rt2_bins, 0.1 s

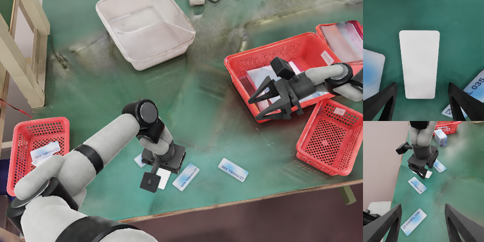R 413 -141 214, -9 88 -46, 99 2 -14, 51. L 390 96 15, 0 0 -100, 50 87 0, 59. Camera 24 112 850, 52 -9 -85, -17 -98 0

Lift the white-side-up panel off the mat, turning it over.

0 128 128 128 128 128 128 109 128 128 127 129 128 127 86
